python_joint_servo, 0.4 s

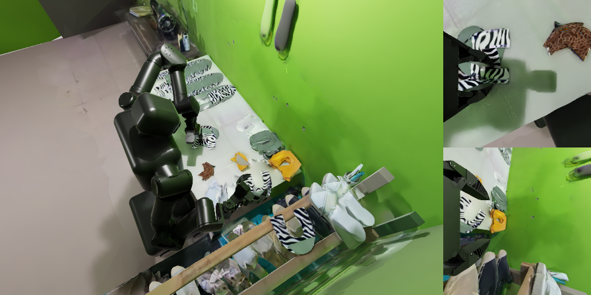R joints 23 -9 -47 -159 -27 63 37, 371 -336 220, 92 26 -28, 26 -96 -2, 94. L joints 64 142 45 -149 45 57 -22, 245 147 12, 2 -1 -100, -84 54 -2, 45. Camera 16 -601 1225, 25 44 -86, 87 -49 0
right.servo_j([0.410, -0.156, -0.813, -2.783, -0.467, 1.097, 0.647])
right.gripper.move(0.094)
left.servo_j([1.113, 2.483, 0.787, -2.592, 0.780, 1.002, -0.378])
left.gripper.move(0.045)

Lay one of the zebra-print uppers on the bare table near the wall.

left.servo_j([1.099, 2.481, 0.786, -2.601, 0.788, 0.999, -0.398])
left.gripper.move(0.035)
